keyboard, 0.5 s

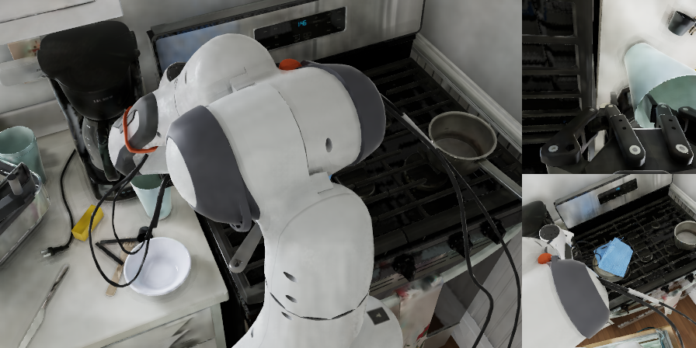R -208 858 755, -24 94 22, -88 -12 -47, 37. Camera 969, -1 76 66, 100 1 0

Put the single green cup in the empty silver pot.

> x37
